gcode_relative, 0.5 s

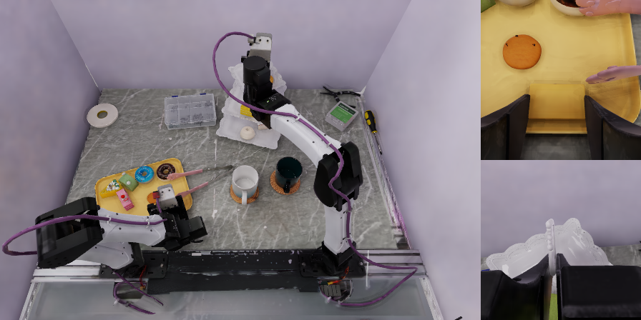R 541 -72 323, 99 -10 -7, -10 -99 3, 6. L 184 218 23, 85 30 -42, 33 -94 -2, 55. Camera -183 4 944, 52 -3 -86, -1 -100 2

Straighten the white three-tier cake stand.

T1 G91 G1 X-0.6 Y-0.1 Z0.8 A0.2 B-0.1 C-0.3 S0.0
T2 G91 G1 X0.0 Y0.0 Z0.0 A0.0 B0.0 C0.0 S47.8
